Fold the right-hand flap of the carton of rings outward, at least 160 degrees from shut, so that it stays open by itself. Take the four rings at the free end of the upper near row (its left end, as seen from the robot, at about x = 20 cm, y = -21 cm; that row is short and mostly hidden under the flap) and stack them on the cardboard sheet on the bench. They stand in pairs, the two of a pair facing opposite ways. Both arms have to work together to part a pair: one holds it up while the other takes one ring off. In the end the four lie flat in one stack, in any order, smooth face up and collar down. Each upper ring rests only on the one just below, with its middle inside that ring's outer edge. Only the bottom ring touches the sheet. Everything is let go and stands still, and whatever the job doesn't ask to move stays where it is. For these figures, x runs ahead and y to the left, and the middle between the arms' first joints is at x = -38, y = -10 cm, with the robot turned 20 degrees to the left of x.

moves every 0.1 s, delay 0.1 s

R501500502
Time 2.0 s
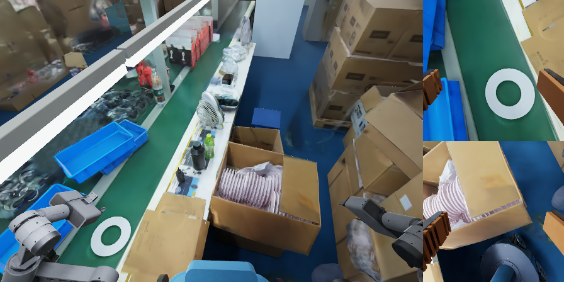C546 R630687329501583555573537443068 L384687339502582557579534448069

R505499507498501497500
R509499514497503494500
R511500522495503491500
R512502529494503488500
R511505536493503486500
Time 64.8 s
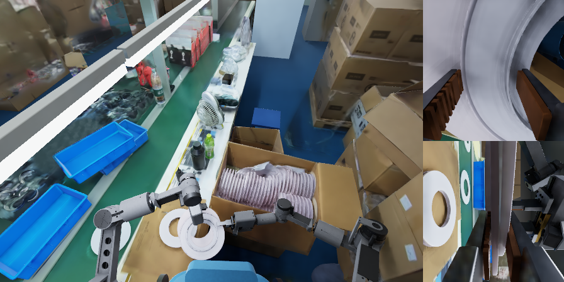C546 R504730333401499489501400500008 L481729340503600496533495406038

R500500503 L513500488
R500501502 L513501489
L513501491
L514500491
L507500495
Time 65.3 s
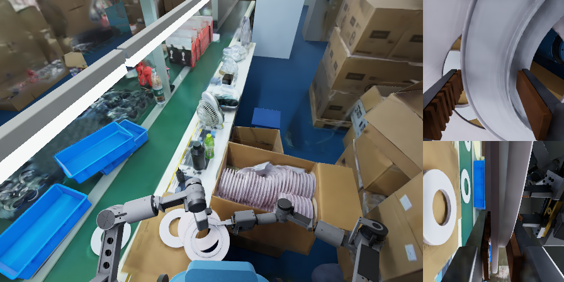C546 R504730333401500489500400500009 L486729335502600496532495405038

L500500500
L499500500500500499520
L500500499500500499520
L501500499500500500513
hold
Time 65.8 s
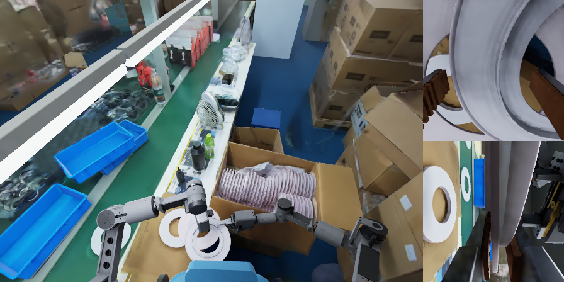C546 R504730334400500490500400500009 L487729334504600495531494405059

hold
hold
L500494500
L500487500
L493483510501497501500
L486481519502495501500
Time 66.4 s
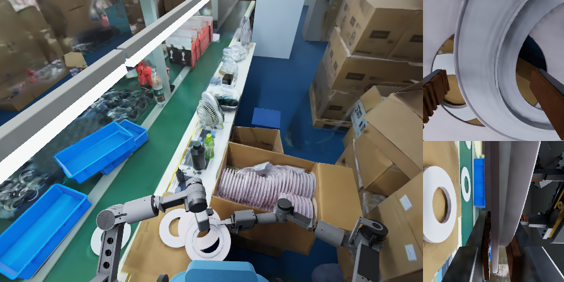C546 R504730334400500490500400500009 L487727334504600495531494405059

L481478525502494502500
L478476529503493502500
L480478527503493502500
L482480523502494502500
L490489512501497501500
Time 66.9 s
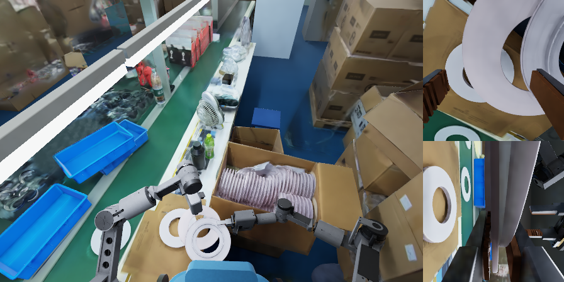C546 R504730334400500490500400500009 L477715348501600499542499409059

L498497503
hold
hold
L500512500
L499538499500498501500
L499555496
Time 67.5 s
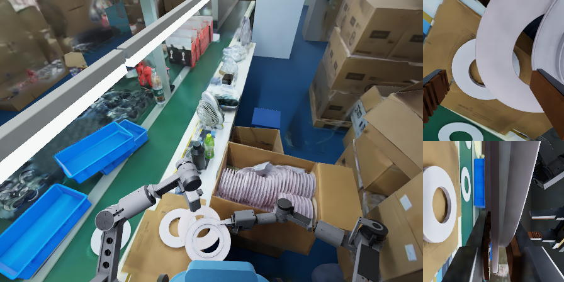C546 R504730334400500490500400500009 L476717350499600501544501410059

L500545494500499500500
L500520496
L500504499
hold
hold
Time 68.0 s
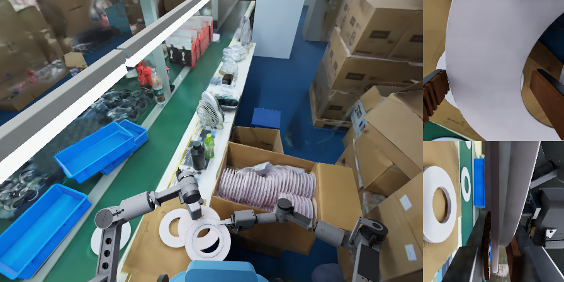C546 R504730334400500490500400500009 L476732348499600500545501411059

hold
L500500500500500500460
L500500500500500500460
L500500500500500499460
L500500500500500499460
L500500500500500500460
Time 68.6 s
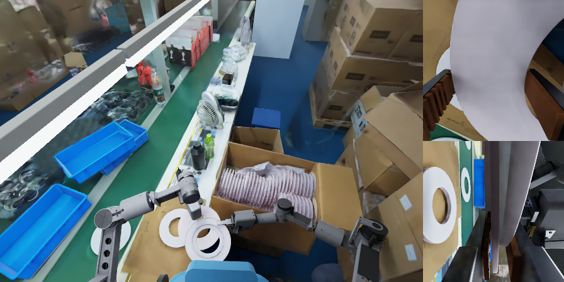C546 R504730334401500490500400500009 L475732348499600501546501411048

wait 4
R504500497
R509500494
R511500493
R511500492
R511500492 L498500501
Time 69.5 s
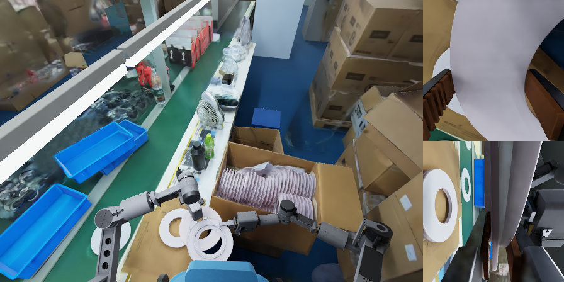C546 R507730332400500491500400500009 L477732347501600500545499411048

R511500492 L498500501
R510501492 L498499501
R510501492 L497499501
R510498494500500500490
R509496494500500500494
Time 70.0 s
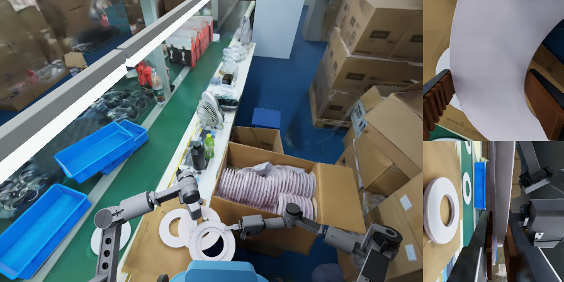C546 R513730327400500490500400500005 L476732348500600500545500411048

R510493497500500495500
R511490500501500491500
R513485501503500489500
R515483501503500487497
R516483502504500486497
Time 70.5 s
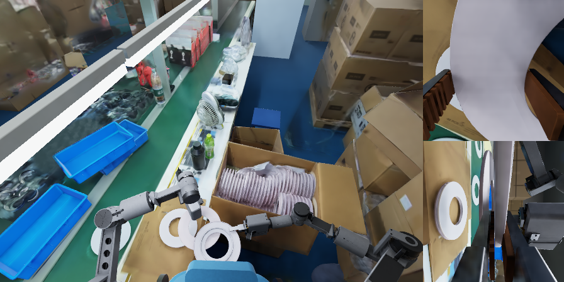C546 R518725326401513489487401500004 L476732348500600500545501411048

R516483501504500486497
R513486501503500489497
R511488501503500491497
R506494501502500495497
R502498501
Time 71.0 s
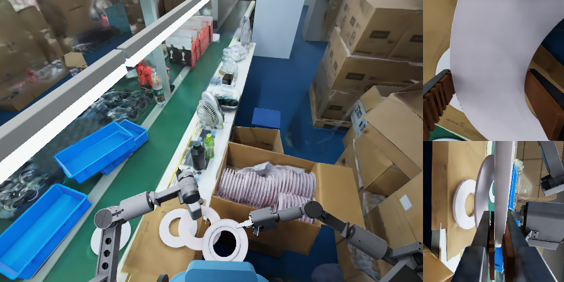C546 R525717326406533490467406498004 L476732348500600501546501411048

hold
hold
L494506505
L478523517500499499490
L459543526
L445558527
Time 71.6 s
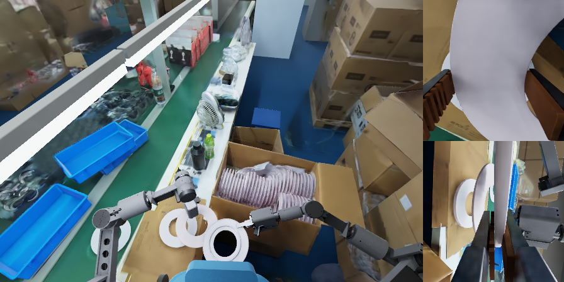C546 R525717326406534490466406497004 L469738353500600501546501411048

L440563520
L445557510
L463538503500500501490
L485515501
L497503500
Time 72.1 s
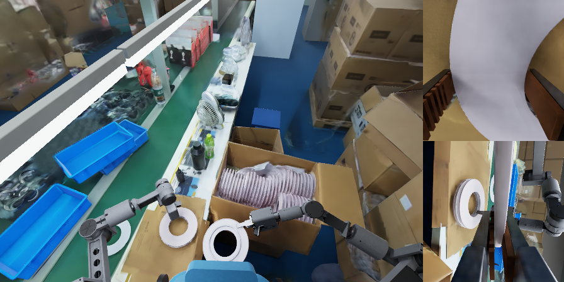C546 R525717326406534490466406497004 L445764361500600500546500411048

hold
hold
hold
L500500501500500500519
L500500500500500500519
L500500500500500500511
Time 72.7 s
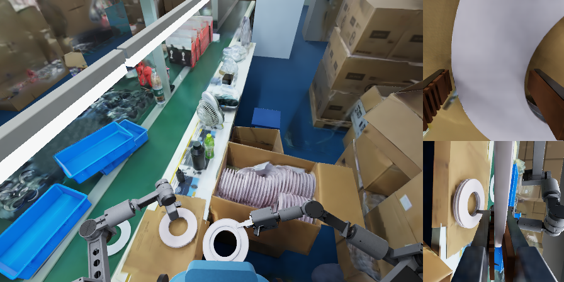C546 R525717326406534490466406497004 L445764361500600500545500411061

hold
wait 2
L501482500
L503465500
L517458498500499497500
L531457497501498494500
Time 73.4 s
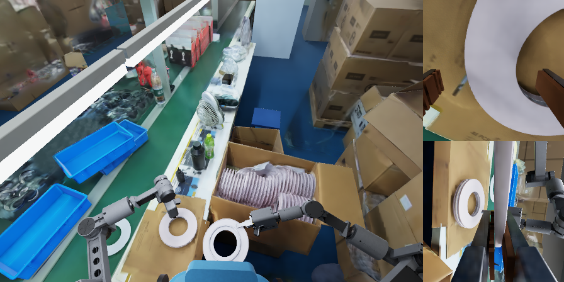C546 R525717326406534490466406497004 L447754361501600501546500411067

L539460496501498492500
L543463496501499491500
L543464496501499492500
L544464495501498492500
L544465495501498491500
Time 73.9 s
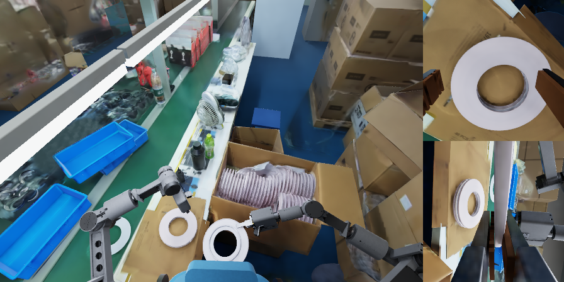C546 R525717326406534490466406497004 L467734358515599502548494413067

L544465495501499491500
L543464495501499492500
L543465495501498492500
L536471496501499493500
L529476497500499495500
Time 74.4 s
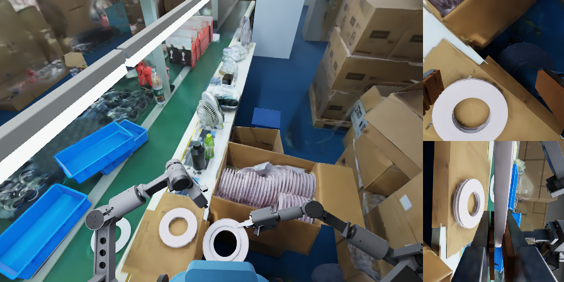C546 R525717326406534490466406497004 L490716355530595504550487414067

L516487498
L505497499
hold
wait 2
R500500500521492503497
R500500500542485506497
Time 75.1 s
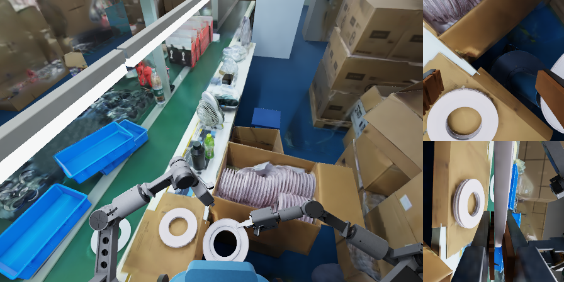C546 R525717326406534490466406497004 L496710354534594504550486415067

R500500500546483506497
R500500500546483506497
R500500500546483507497
R500500500546483507497
R500500500546483506497
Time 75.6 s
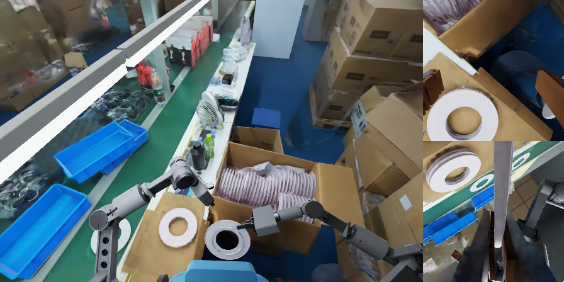C546 R525717326406534490492453412004 L496710354534594504550486415067

R500500500546483506497
R500500500546483507497
R500500500546483507497
R500500500546483506497
R500500500546483506497
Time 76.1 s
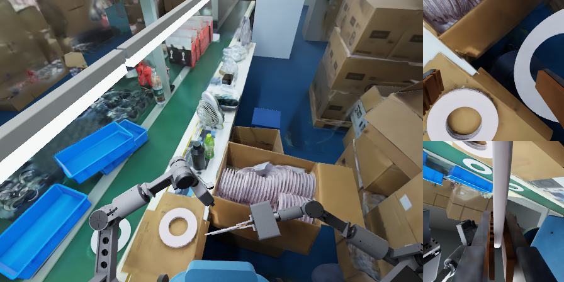C546 R525717326406534490524541412004 L496710354534594504550486415067

R500500500546483507497
R500501499546483507497
R500500500546484506497
R500500500546484506497
R500500500525490504497
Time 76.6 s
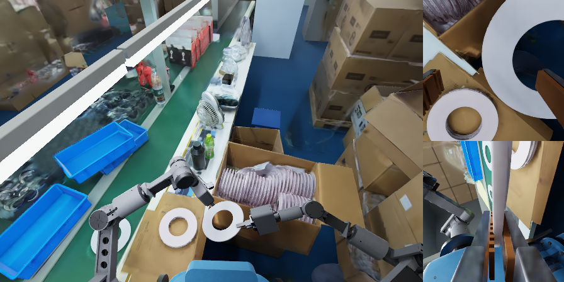C546 R525717326406534491535593489004 L496710354534594504550486415067

R500500500504498501497
hold
hold
hold
hold
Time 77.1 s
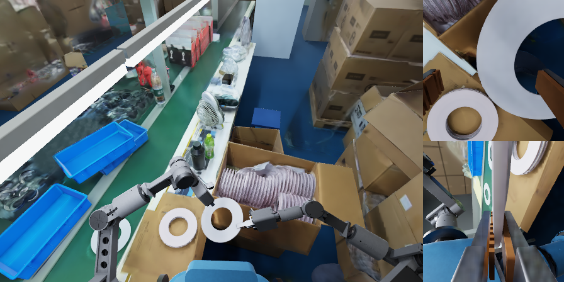C546 R525717326406534490534594504004 L496710354534594504550486415067

L504517499
L513545496
L515549493
L507525495
L501505500
hold
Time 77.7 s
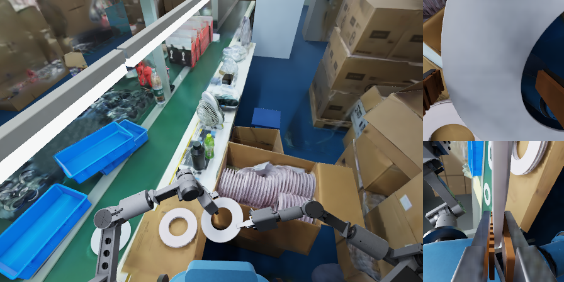C546 R525717326406534490534594504004 L500726352533594503550485414067

hold
hold
hold
L500500500500500500460
L500500500500500500460
L500500500500500500460
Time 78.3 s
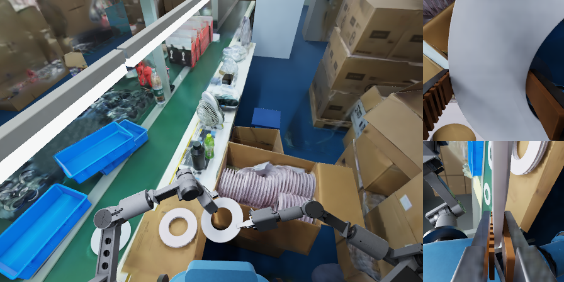C546 R525717325406534490534594504004 L500726352533594504550486415049

L500500500500500500460
L500500500500500500460
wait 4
R500500500500500500521
R500500500500500500521
R500500500500500500507
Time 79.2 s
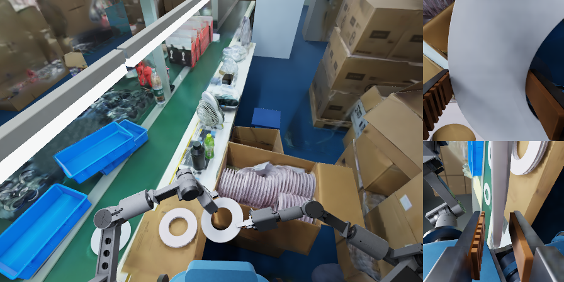C546 R525717325406534490534594504021 L500726352533594504550486415049

hold
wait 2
R505497501
R510494502
R512493502
R512493502
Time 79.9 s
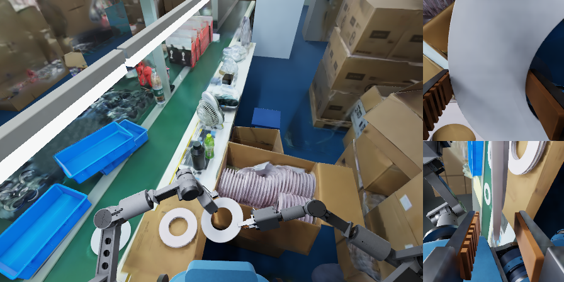C546 R528716326406534490534594503024 L500726352533594504550486415049

R509495502
R517488507
R527480513
R530476519500500500540
R528476522500500500540
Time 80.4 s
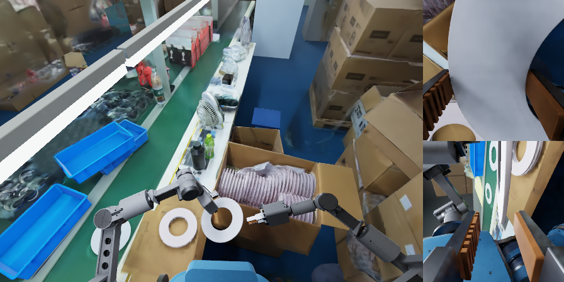C546 R538709330406534490534594503037 L500726352533594504550486415049

R523479519500500500519
R519481515
R510490508
R502497502
hold
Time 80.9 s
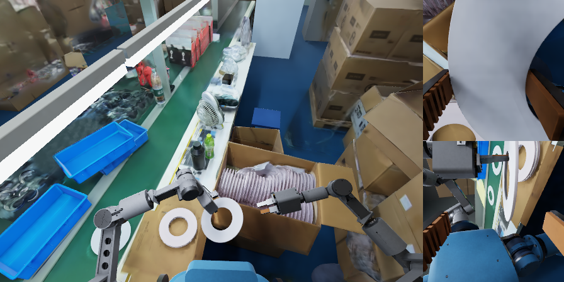C546 R548701337406534491534594503068 L500726352533594504550486415049

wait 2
L489508504501500502490
L458527514500501507490
L422550522499501513490
L398566520498500517490
L392569509497500518490
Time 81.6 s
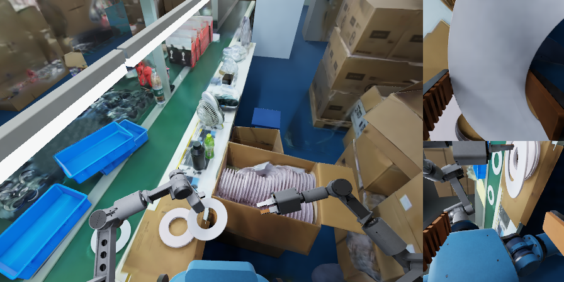C546 R548701337406534490534594503068 L477741359520598504550493414049

L405558498497500517490
L438536494497500511490
L476514497498500504490
L496503500
hold
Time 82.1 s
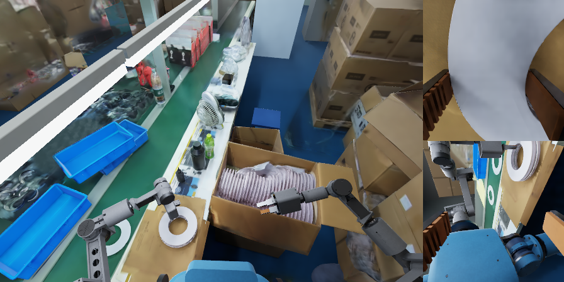C546 R548701337406534490534594503068 L444761360500600500551500414049

hold
hold
L500500500500500500518
L500500500500500500518
L500500500500500500511
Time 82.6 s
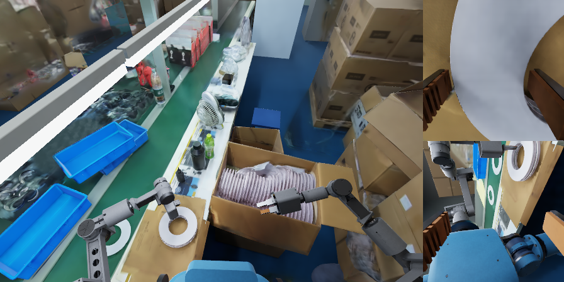C546 R548701337406534490534594503068 L444761361500600500551500414061

hold
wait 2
L500485500
L500471500
L499460502
L498454504501501500500
